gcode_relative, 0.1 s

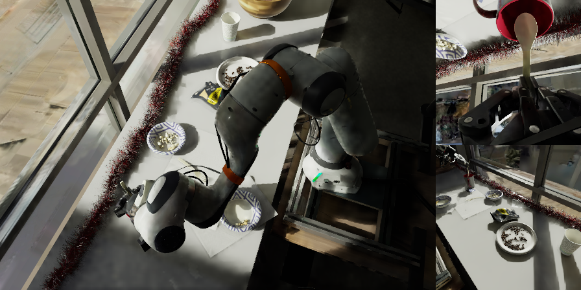R 553 418 205, 66 -39 -64, 50 87 -1, 9. Camera 163 713 1179, 17 -48 -86, -94 -35 1

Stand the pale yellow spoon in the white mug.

G91 G1 X0.2 Y-0.1 Z-4.5 A0.0 B0.0 C0.0 S0.0
